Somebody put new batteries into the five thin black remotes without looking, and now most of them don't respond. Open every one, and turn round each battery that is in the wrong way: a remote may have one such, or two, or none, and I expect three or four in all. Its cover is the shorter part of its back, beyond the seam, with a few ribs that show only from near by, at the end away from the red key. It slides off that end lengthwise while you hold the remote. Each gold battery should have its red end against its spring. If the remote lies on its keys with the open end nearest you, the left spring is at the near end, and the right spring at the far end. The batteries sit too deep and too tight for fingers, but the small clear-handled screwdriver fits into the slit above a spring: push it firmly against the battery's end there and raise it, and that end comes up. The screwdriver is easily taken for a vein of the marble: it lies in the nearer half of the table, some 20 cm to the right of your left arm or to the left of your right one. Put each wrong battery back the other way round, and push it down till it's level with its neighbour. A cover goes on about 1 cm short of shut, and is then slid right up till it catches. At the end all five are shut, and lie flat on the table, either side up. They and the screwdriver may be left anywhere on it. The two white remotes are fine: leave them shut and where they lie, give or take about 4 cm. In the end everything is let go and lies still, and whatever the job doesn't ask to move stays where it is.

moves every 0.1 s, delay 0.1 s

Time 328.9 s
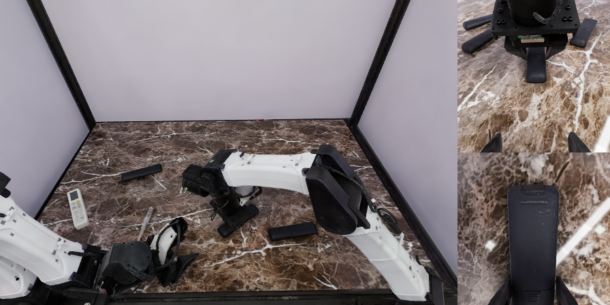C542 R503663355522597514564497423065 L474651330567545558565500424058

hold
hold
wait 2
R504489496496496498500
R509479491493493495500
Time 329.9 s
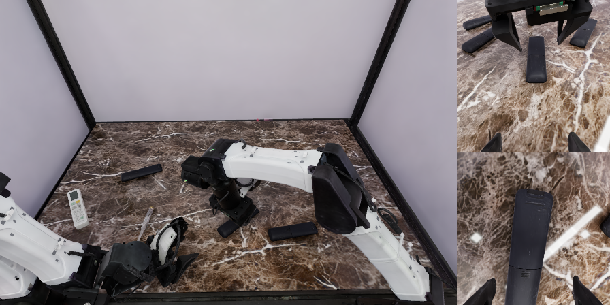C542 R504653354521597507580486441066 L474651330567545558565500424058

R506477498468443510500
R501483499470441514500
R495491501475442519500
R491493502478444523500
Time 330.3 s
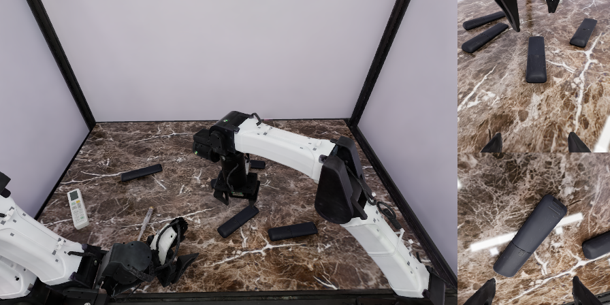C542 R504646358510599491599489490066 L474651330567545558565500424058

R493495501481445524500 L508499502501503499500
R491494501484445527500 L515498503501505498500
R499497495484446527500 L528501513501505499500
R506499490484447526500 L538504524500505500500
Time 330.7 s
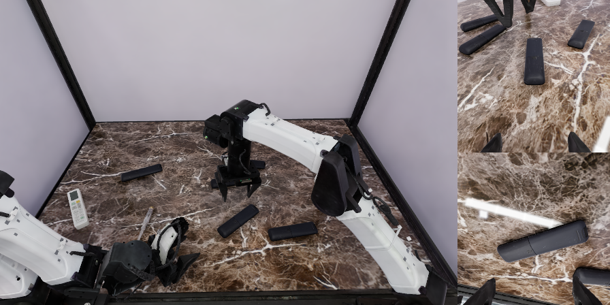C542 R503645362495598480592512537066 L476652331568545557564501423058

R506502488486448528500 L550505536500503499500
R505506487488449529500 L554506541500503499500
R502509488492448536500 L550508537501503499500
R498508493495448543500 L543507532501503499500
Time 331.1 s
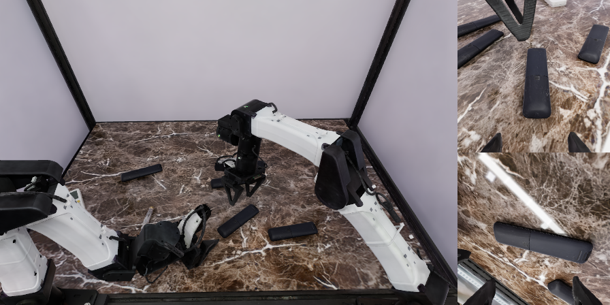C542 R507649360488592464561535571066 L490655345567546558566500424058

R496506498500449550500 L533508523501503498500
R492496505505451557500 L526508517501502498500
R491489506510454561500 L516511510
R489483507513456563500 L509513506501502501500
